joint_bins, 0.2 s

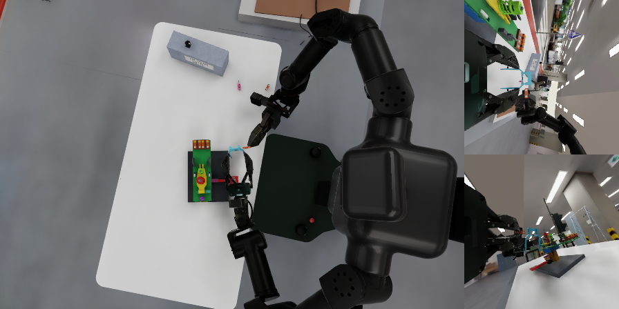R joints -65 -66 122 -100 -148 23 61, 324 -104 171, 42 89 18, -26 31 -92, 9. L joints -38 48 -85 -99 52 -25 -15, 370 -63 143, 30 -95 -3, -94 -30 17, 57. Camera 368 57 1193, 2 -11 -99, -98 -22 1

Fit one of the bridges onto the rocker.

126 127 128 129 127 133 126 0 128 128 128 128 128 128 128 43
